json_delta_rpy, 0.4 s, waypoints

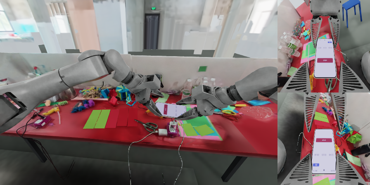R 505 -180 238, 49 51 -71, 87 -20 46, 78. L 516 -86 265, 24 -64 -73, -87 20 -46, 99. Base. Camera 42 26 612, 87 0 -49, 0 -100 -1

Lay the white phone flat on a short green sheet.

{"right": {"position": {"x": 15.0, "y": -49.1, "z": -0.1}, "rotation": {"roll": 11.4, "pitch": 7.9, "yaw": -14.6}, "grip": 0.31}, "left": {"position": {"x": -1.9, "y": 0.1, "z": -0.4}, "rotation": {"roll": 0.0, "pitch": 0.2, "yaw": -0.1}, "grip": 0.84}}
